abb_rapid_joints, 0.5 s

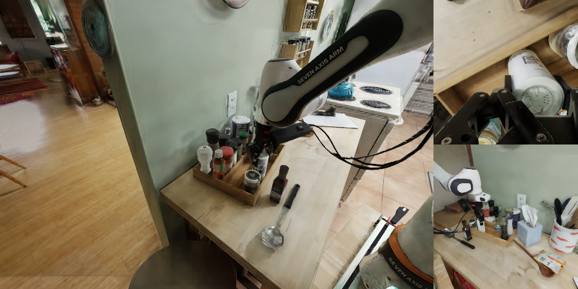R joints -2 -9 8 -149 4 142 10, 433 44 102, 0 1 -100, 14 99 1, 51. Camera 105 481 533, 67 -48 -57, -58 -81 0
MoveAbsJ [-2.1,-8.7,8.1,-148.6,3.6,141.7,9.9], vmax, fine, tool0;
g_MoveTo 51.1;

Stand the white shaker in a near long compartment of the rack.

MoveAbsJ [-2.2,-6.9,8.3,-149.1,2.6,144.0,10.6], vmax, fine, tool0;
g_MoveTo 11.0;
